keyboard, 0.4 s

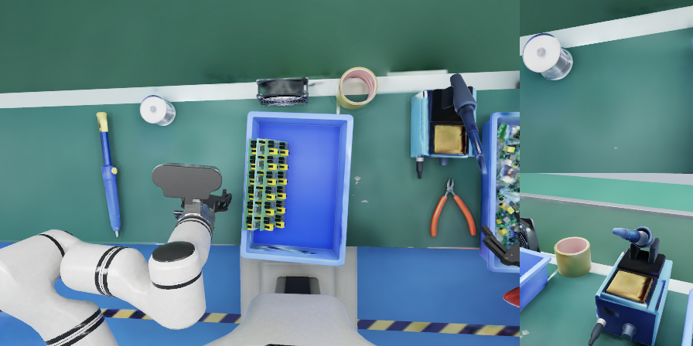R 402 696 -121, -33 60 73, 92 2 40, 62. L -189 672 -62, -16 96 22, 98 18 -8, 61. Camera 865, -12 99 -3, 99 12 0

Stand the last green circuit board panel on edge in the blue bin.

esc
